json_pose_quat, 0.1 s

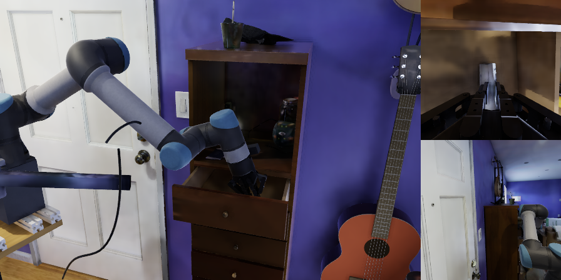R 823 328 -55, 32 18 -93, 93 15 34, 13. Camera 1214 -542 493, -51 79 -35, 84 54 0
{"arm": {"position": [0.823, 0.328, -0.055], "rotation": [0.067, 0.628, 0.756, 0.172], "gripper": 0.013}}

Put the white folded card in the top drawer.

{"arm": {"position": [0.821, 0.327, -0.053], "rotation": [0.067, 0.628, 0.756, 0.171], "gripper": 0.054}}
